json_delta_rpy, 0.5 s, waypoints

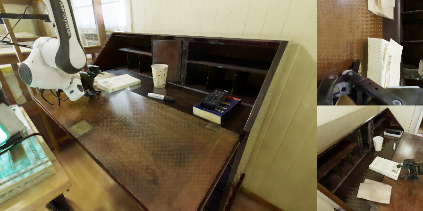R 420 77 28, 87 32 -39, 41 0 91, 84. Camera 60 -665 299, 65 60 -47, 68 -73 0

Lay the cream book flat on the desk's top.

{"arm": {"position": {"x": 11.4, "y": -20.6, "z": 2.2}, "rotation": {"roll": 1.3, "pitch": 1.3, "yaw": 0.2}, "grip": 0.99}}
